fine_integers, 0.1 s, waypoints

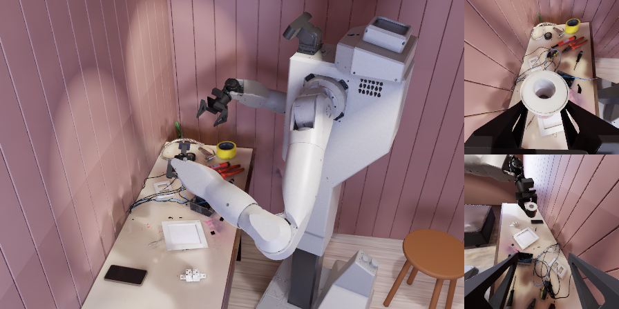R 510 32 378, 9 94 -33, 98 -2 21, 84. L 465 319 300, 46 -57 -68, -86 -47 -18, 51. Base. Camera -356 1458 1335, 38 -73 -56, -89 -46 0
50969,3211,37769,-14056,-15910,-12229,8428,46477,31885,29963,22450,-14523,10983,5145,0,0,0

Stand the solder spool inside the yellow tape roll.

50911,3177,37765,-14149,-15842,-12236,8410,46978,28762,30963,22450,-14523,10983,1118,-29,-30,-4
